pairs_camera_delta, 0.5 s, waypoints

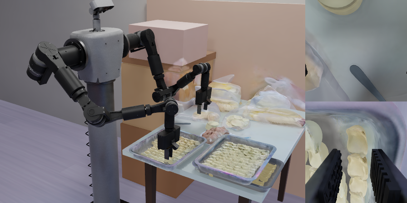R 79 272 1689, -1 94 34, -60 26 -75, 23. L 316 54 2156, -3 94 35, -58 27 -77, 80. Camera 912, 0 -94 -34

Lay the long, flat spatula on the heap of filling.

R: position x=+1 y=-2 z=-2 rotation rx=+0.0 ry=+0.1 rz=-0.1 grip=+1 | L: position x=-8 y=+5 z=+7 rotation rx=+0.3 ry=-3.3 rz=-0.8 grip=-7
